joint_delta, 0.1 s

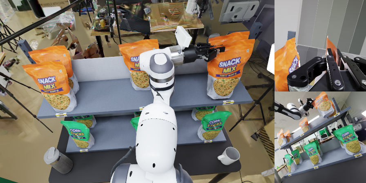R joints 32 -2 -38 -96 -97 104 -95, 581 -307 754, 14 -99 9, -98 -12 18, 13. Camera -7 -1 1182, 64 6 -77, 4 -100 -5

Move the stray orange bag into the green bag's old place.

R460571465562555563506487
